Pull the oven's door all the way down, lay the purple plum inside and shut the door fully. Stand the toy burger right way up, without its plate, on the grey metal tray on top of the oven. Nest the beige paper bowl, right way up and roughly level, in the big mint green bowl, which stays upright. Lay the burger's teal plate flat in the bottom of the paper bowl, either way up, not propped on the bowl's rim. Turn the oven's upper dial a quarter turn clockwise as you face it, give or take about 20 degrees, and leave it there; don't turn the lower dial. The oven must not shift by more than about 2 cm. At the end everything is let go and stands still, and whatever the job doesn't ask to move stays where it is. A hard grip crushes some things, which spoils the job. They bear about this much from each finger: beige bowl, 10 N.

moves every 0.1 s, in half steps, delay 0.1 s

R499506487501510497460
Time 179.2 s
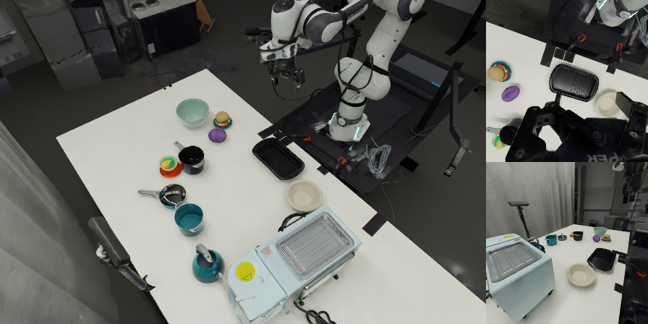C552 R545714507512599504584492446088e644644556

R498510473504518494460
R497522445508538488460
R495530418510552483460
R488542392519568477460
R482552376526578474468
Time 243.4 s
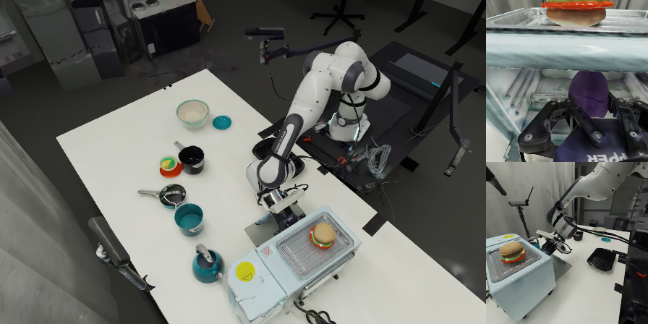C552 R557780368553538424419497442051e581677487

R494530490505510496490
R495518493503508497490
R497508493503506497527
R498502494502506499527
R500500494502506499527
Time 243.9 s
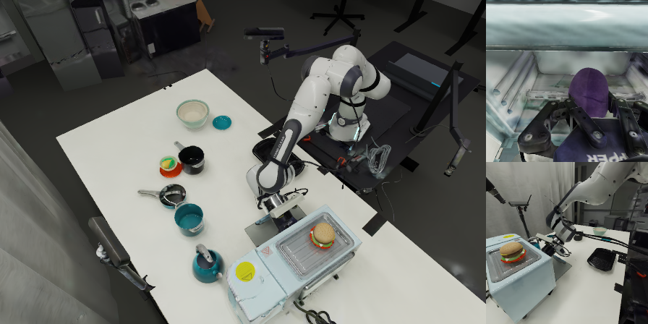C552 R556784367552538424418499443057e580680485

R500502496503506497520
R501502497504506498511
R502504499
R503504503
R502504506
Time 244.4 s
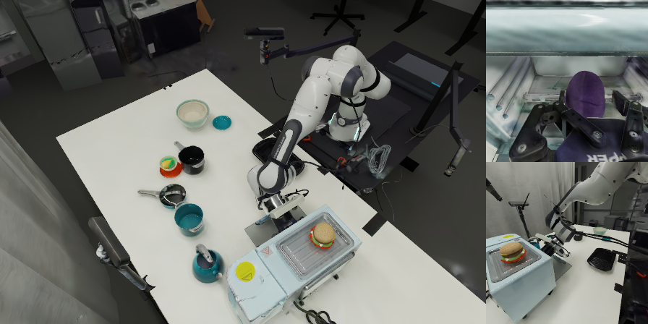C552 R556784365551538422416499445078e580680485

R501502508
R501500508
R500498506
R502496506
R503494503
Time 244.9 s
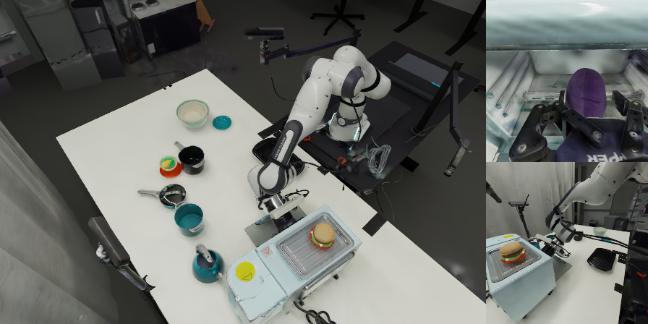C552 R556785366550538423416500446078e581680485

R503494503
R503494501
R503494501
R503496501
hold
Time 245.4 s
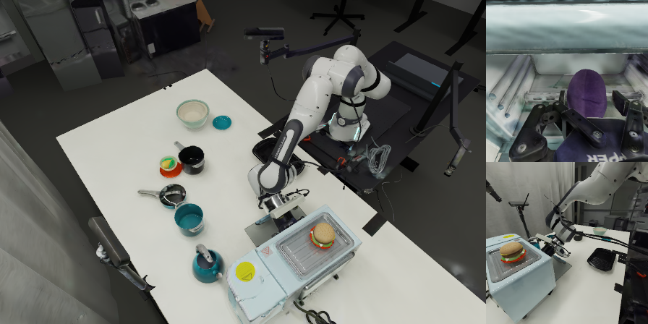C552 R556784366550539423416500445078e581679485

hold
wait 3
R490496513
R481490527
R462480555
R450468579
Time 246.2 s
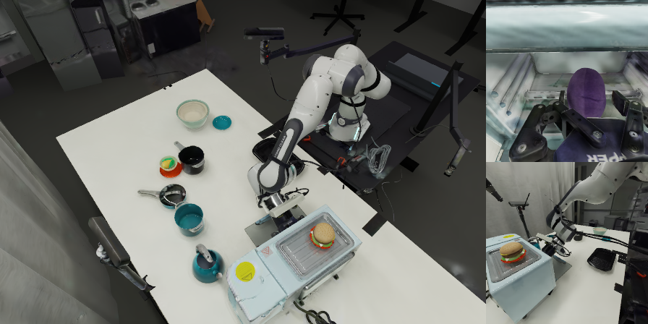C552 R554784368549540422415500447078e581678487

R435454611
R427444634497494497500
R425438628497492499460
R428436614500492500460
R430446587503492503460
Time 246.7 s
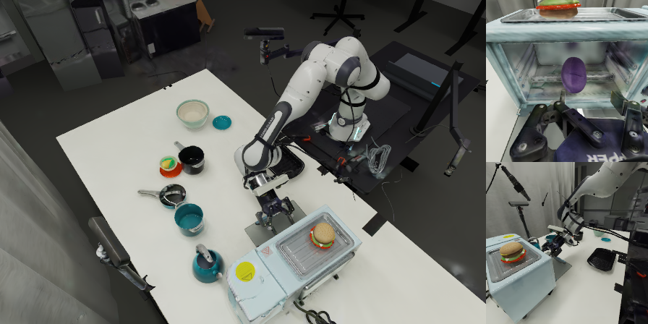C552 R537775388547539421414499448066e578672495

R431458565505492502460
R409484559508490503460
R385506558510490504460
R368536558513490505463
R361566557513492505472
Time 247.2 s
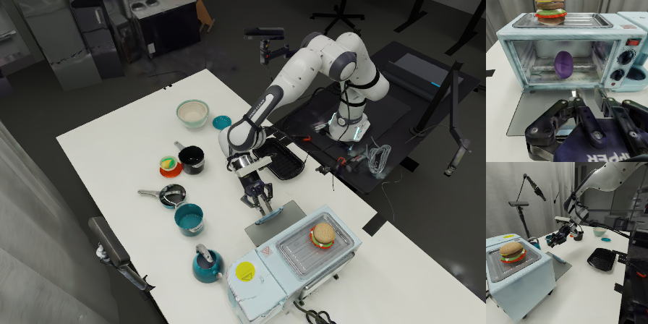C552 R519769401545545423414498448018e575672500

R378598546512492504482
R398620535514490503491
R429626516512490502500
R450620503509490501500
R478602483506490500500
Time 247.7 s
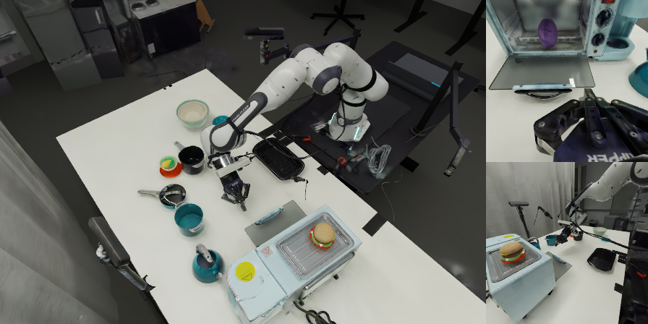C552 R502785408543552427414499449000e566685499

R495586472504492500500
R508566462504492498500
R515552453503494501500
R516540448
R517534447
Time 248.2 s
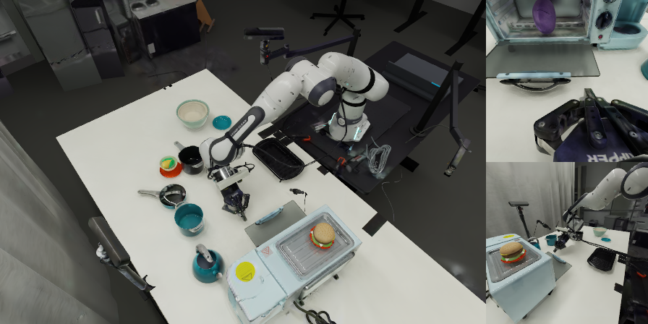C552 R505795403546553429416500446000e564693495

R516530450
R513528453
R505512465
R498496475
R495478483
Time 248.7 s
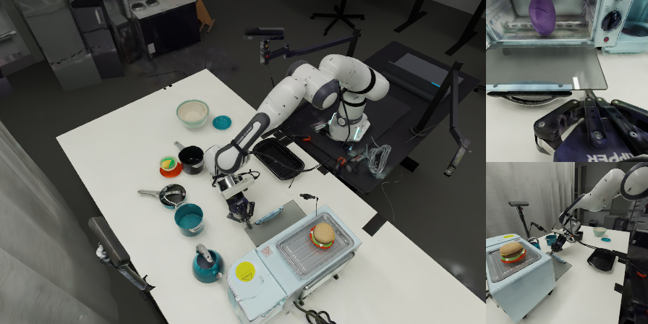C552 R509797396546554430416500445000e566694492

R494464485
R498454486
R503448486
R512438482
R520430479
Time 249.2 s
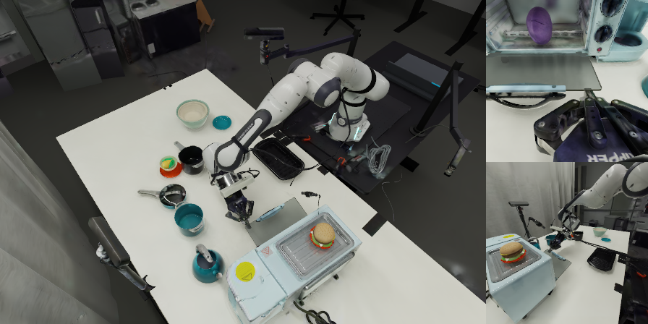C552 R507789393544554429415499447000e568691492

R528424473
R537420470
R543426463
R548432459
R552444453
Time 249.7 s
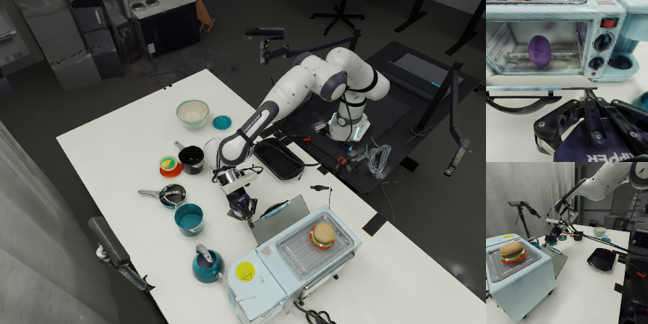C552 R512773386545553428415499447000e572684492

R552454448
R546470453
R537482459
R523496478
R510504492
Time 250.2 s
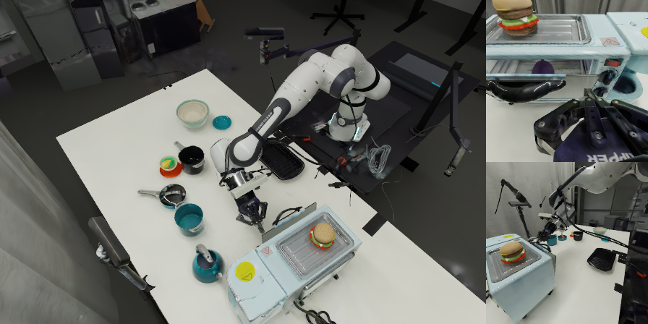C552 R520765376546553429416499446000e576680490

R502510504
R499510507
R499510507
R499510507
R500508504
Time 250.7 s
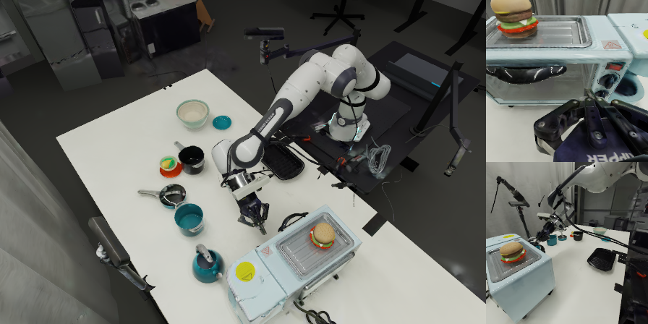C552 R520765375546553429416500446000e576680489

R500506504
R499504503
hold
hold
hold
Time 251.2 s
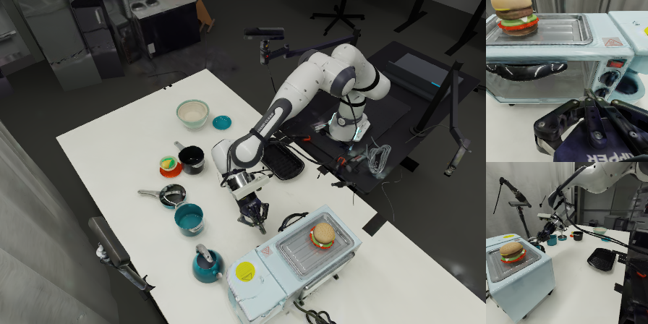C552 R520766376546554429416500446000e576680490

hold
R490498513
R481498527
R472496533497500497500
R469494534491502495500
R473494513479506491530
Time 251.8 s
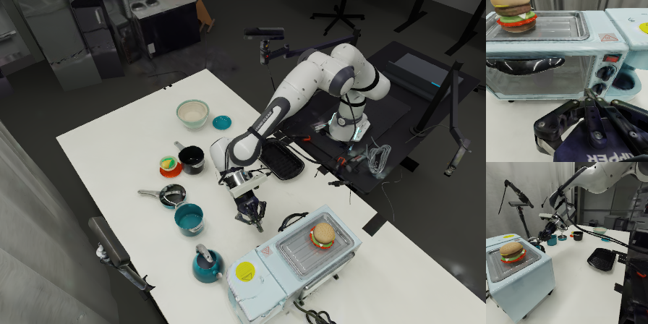C552 R516766380544554428415500448000e574680491

R479494491469508487530
R480496467455516484528
R475502454447520481519
R474506457451522486509
R470508465459520489500
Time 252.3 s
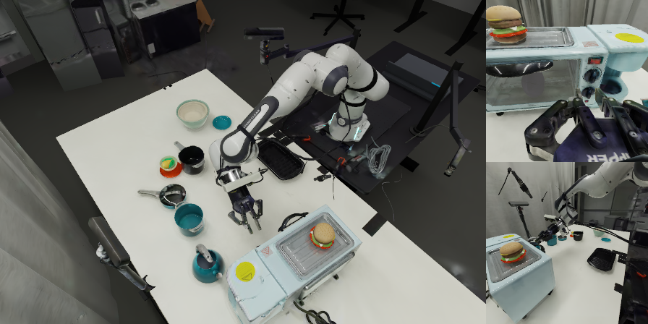C552 R512765376540533415410499457031e570683494

R482506462472514494500
R493504455482508499500
R501504444488506503500
R501504435491504504500
R499508440493504505500
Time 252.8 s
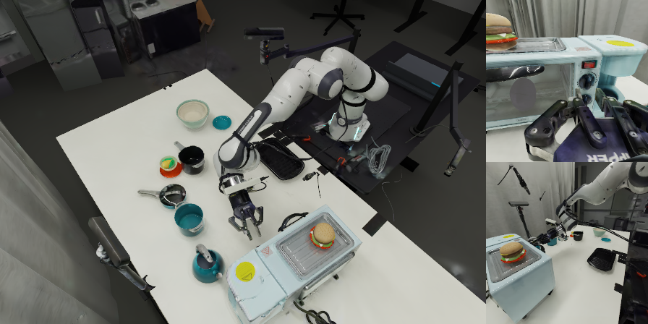C552 R513766370537523410408498462030e568688494

R496512448493504505500
R492512458494504502500
R488510466494504502500
R485508474494504500500
R483506479494504500500
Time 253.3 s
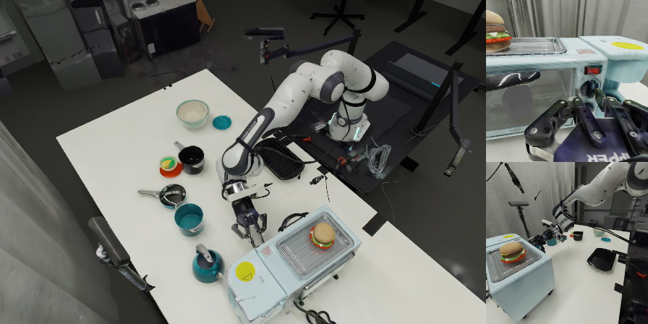C552 R515767365537524410408497461030e569690491

R484506481494504500500
R484504483494504500500
R484504483494504500500
R485502485494504500500
R488504486
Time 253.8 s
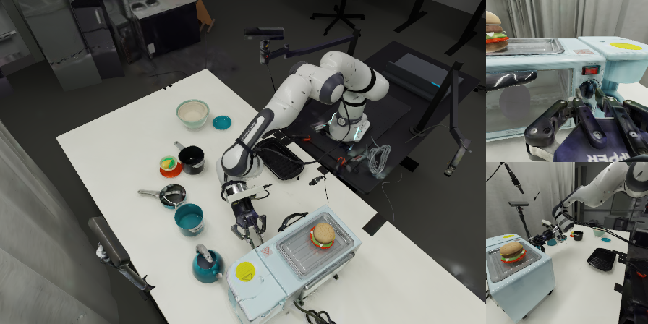C552 R514767364536522409407497463030e568691490

R492506490
R496506495
R497504499
hold
R500498504
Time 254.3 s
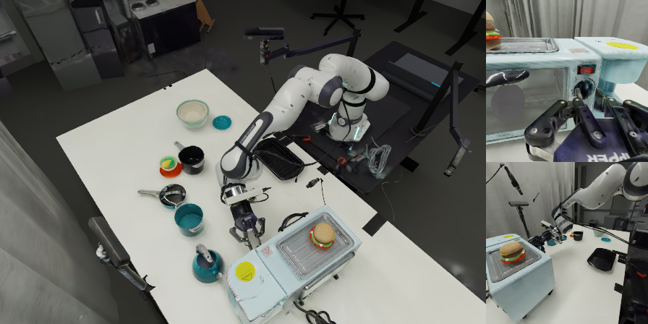C552 R513768362535521409407496463030e568694489

R502496504
R504498505
R504498505
R504498505
R504498505
R505496502
R505496502502500499471
R505496502502500499471
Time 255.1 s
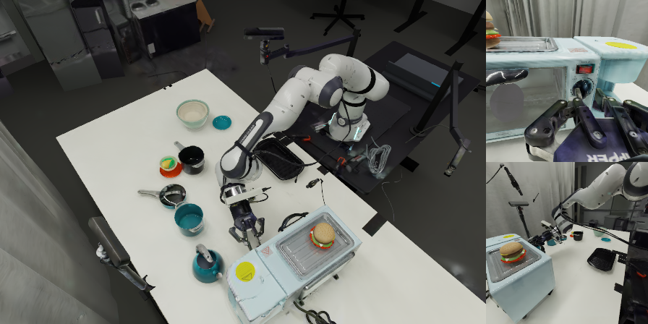C552 R512768362535521409407495463027e568694489

R504496505502500499473
R504498505502500499483
R496496502501502502491
R496496502501502502491
R496496502501502502491
R496496502
R496496502
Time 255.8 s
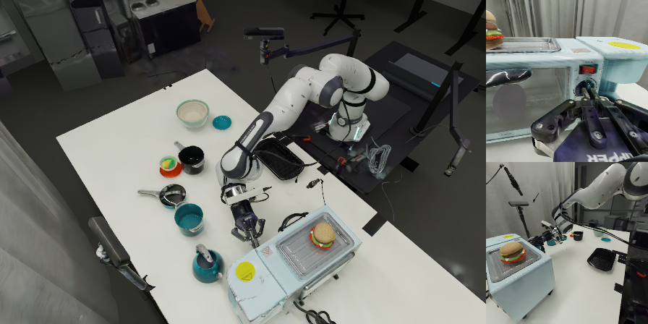C552 R514768362536521409407496463009e568693489

R496496502
R496496502
R496496502505504485491
R496496502511506469491
R496496502521512446491
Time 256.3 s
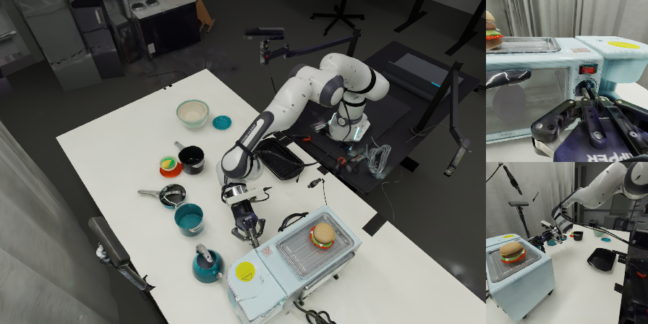C552 R514768362535522409407500464009e569693489

R496496502527516428491
R496496500533520411491
R494498500537522401491
R494498500541524390491
R494498500544526385491
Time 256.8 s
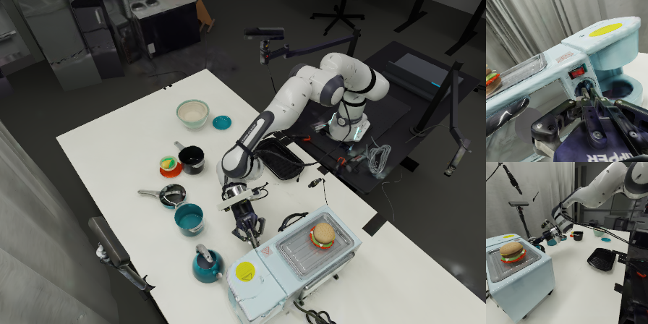C552 R514768363535522409417551480009e569692489

R493498499543526383491
R491498499542526386491
R491500499539524393491
R491500499536522399491
R493502499530518414491
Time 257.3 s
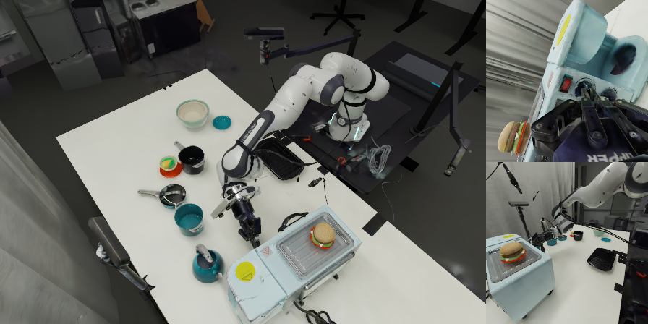C552 R514768363535522409467594510008e569692490

R492502497526516427492
R492502497516510450492
R492502497509506468492
R492504497503502481492
R492504497502500488492
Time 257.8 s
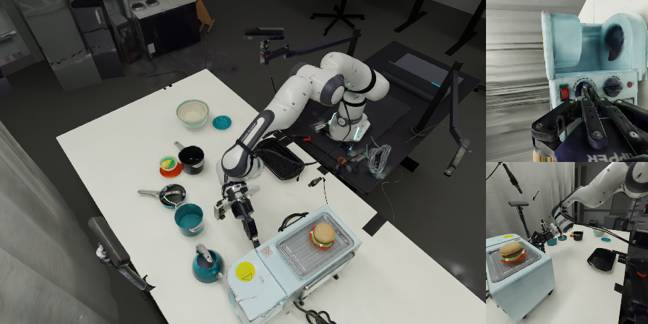C552 R514768363535522409495597522008e569691490

R492502497501500491517
R492502497499500492517
R492502497498500494517
R498506496498498496508
R506510493
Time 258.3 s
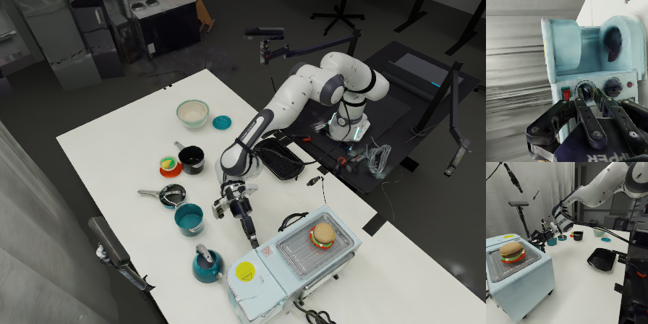C552 R512767363534522409498597523025e569692490

R510510492
R508508494
R507504495
R505500496
R503498497
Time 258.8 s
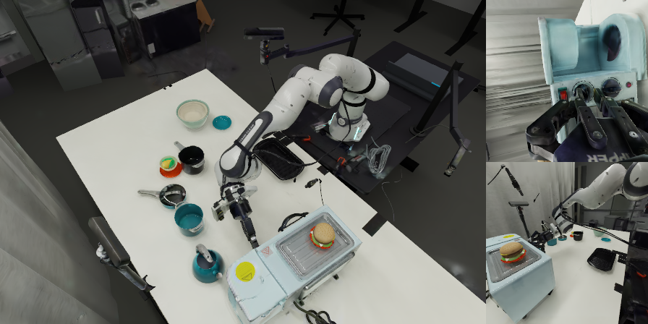C552 R513768363535521409500598522025e568694489

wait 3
R502502504
R502502504
R502502504
R502502504
R502502504
hold
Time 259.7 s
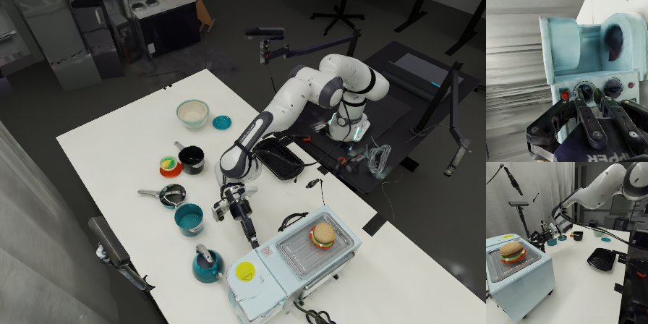C552 R513768362536521409499598522025e568694489

R495498519
R487494536
R478488567
R473482593505500502500
R476488626516498508505
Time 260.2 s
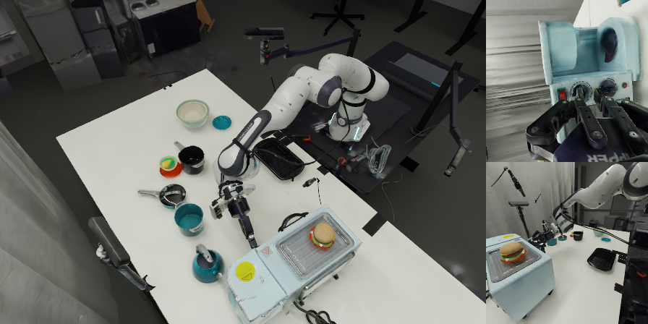C552 R509768368535522409499597523025e568691492

R481492648528496516505
R490500671542496524500
R496502685550496527500
R500506695554496527500
R499510697555498529500
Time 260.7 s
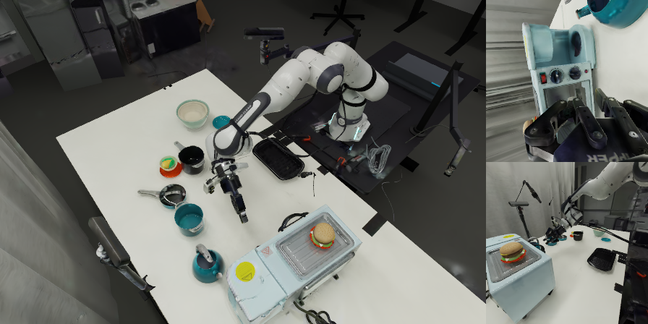C552 R502771397534547419485588545030e570679499

R497514694553498530500
R498516691551496531500
R497518689551496531500
R497516687549494530500
R495516684547494530500
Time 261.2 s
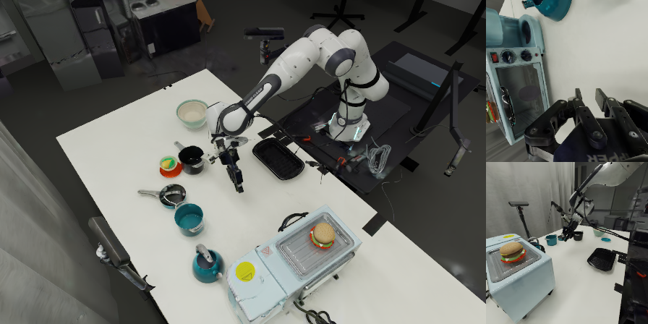C552 R498776434526578442467563570030e578665506

R494514682546492529500
R494514680544492529500
R494512680544490529500
R493512678543490530500
R492512676542490528500
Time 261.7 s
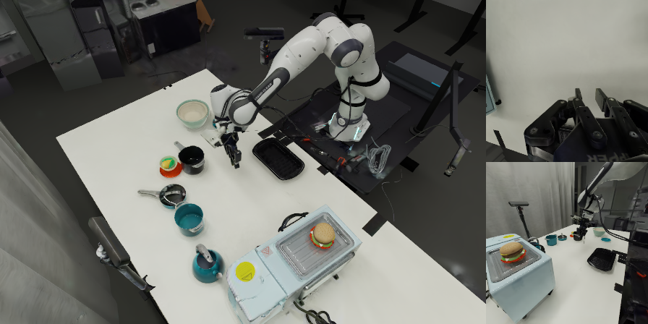C552 R492782470513595472453531583030e584658510

R493512673539488527500
R493512673537488528500
R491512672537486526500e530478509
R492512672534484525500e525482507
R491512668531480522500
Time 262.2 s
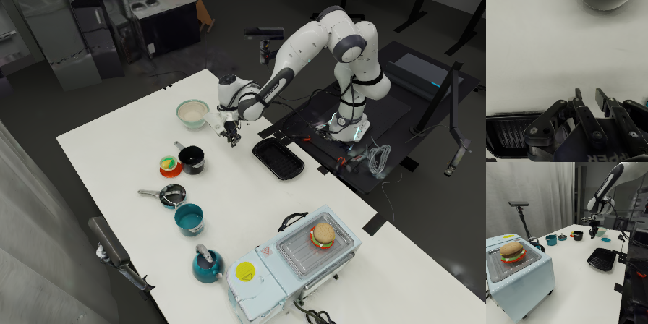C552 R488786506499600500445499584030e587655512

R489512664528476521500
R489512647524476516500
R487512633521476513500
R488512598515480511500
R489510574510482509500
